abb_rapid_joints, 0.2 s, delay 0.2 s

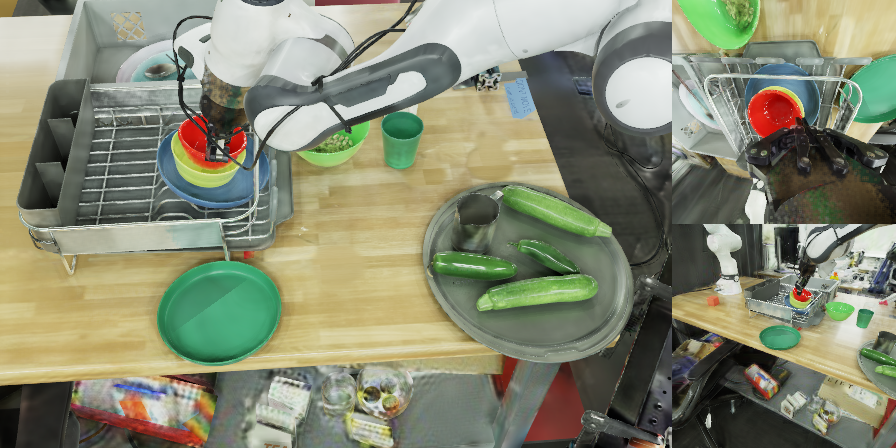R joints -2 56 13 -65 -17 140 -20, 852 83 165, 33 -1 -94, -52 83 -19, 4. Camera 285 673 941, 33 -56 -76, -86 -51 0
MoveAbsJ [-2.5,56.0,13.0,-64.8,-17.4,139.6,-20.2], vmax, fine, tool0;
g_MoveTo 3.8;

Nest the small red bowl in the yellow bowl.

MoveAbsJ [-1.6,58.7,12.3,-62.4,-18.2,140.8,-19.9], vmax, fine, tool0;
g_MoveTo 0.0;
